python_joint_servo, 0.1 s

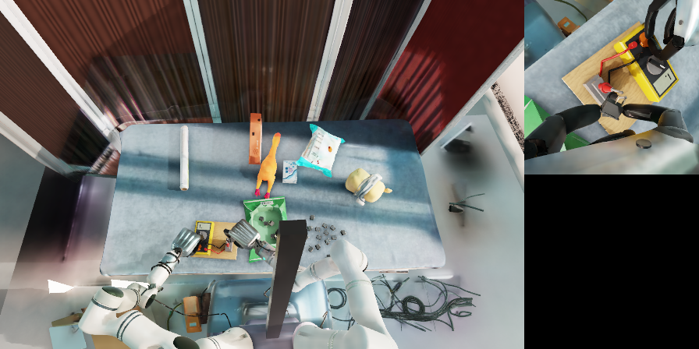R joints 73 -111 9 -82 -51 61 -34, 379 133 118, 3 50 -87, 65 65 39, 21, tips 4 97 111, -8 118 141, -16 79 91, -33 80 78, -49 78 65. L joints -32 -78 5 -78 89 53 7, 376 281 40, -3 -27 -96, 92 -39 9, 0, tips -14 100 106, 5 105 143, 11 79 90, 26 80 78, 42 87 67. Camera 51 23 1303, 45 -2 -89, -5 -100 -1
right.servo_j([1.266, -1.938, 0.152, -1.432, -0.892, 1.064, -0.601])
right.gripper.move(0.021)
right.move_thumb(0.004, 0.097, 0.111)
right.move_index(-0.008, 0.118, 0.141)
right.move_middle(-0.016, 0.079, 0.091)
right.move_ring(-0.033, 0.080, 0.078)
right.move_little(-0.049, 0.078, 0.065)
left.servo_j([-0.551, -1.361, 0.094, -1.368, 1.552, 0.921, 0.119])
left.gripper.move(0.000)
left.move_thumb(-0.014, 0.100, 0.106)
left.move_index(0.005, 0.105, 0.143)
left.move_middle(0.011, 0.079, 0.090)
left.move_ring(0.026, 0.080, 0.078)
left.move_little(0.042, 0.087, 0.067)

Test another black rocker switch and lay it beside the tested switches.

right.servo_j([1.190, -1.803, 0.092, -1.534, -0.919, 1.070, -0.575])
right.gripper.move(0.000)
left.move_index(0.005, 0.104, 0.142)
